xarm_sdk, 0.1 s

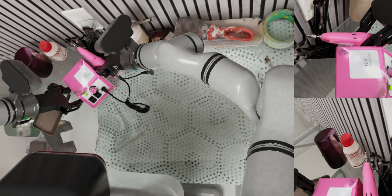R 344 147 69, 10 78 -62, 82 -41 -39, 29. L 255 230 72, 29 -26 -92, -67 -74 0, 44. Camera 140 -201 855, 13 26 -96, 3 -96 -26
right.set_servo_cartesian([344.4, 147.2, 68.6, -147.6, -43.1, 40.1])
right.set_gripper_position(373)
left.set_servo_cartesian([254.6, 229.7, 72.4, 180.0, -22.9, -42.4])
left.set_gripper_position(571)

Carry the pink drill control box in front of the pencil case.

right.set_servo_cartesian([332.1, 149.4, 71.8, -146.1, -42.7, 39.6])
right.set_gripper_position(213)
left.set_servo_cartesian([261.3, 218.1, 78.2, 180.1, -24.9, -43.4])
left.set_gripper_position(578)
